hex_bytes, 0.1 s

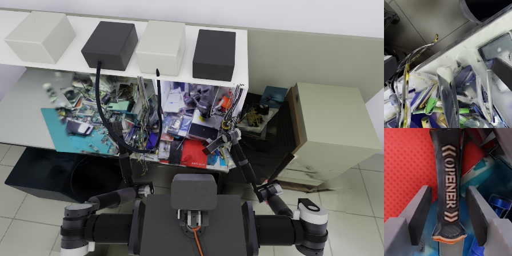R 115 1227 616, -23 94 26, 77 1 64, 28. L -411 1168 553, 0 100 -2, -74 1 67, 82. Camera 1244, 0 84 53, 100 0 0

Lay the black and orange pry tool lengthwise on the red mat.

80080080080B8027EDC3F800800800800800800007
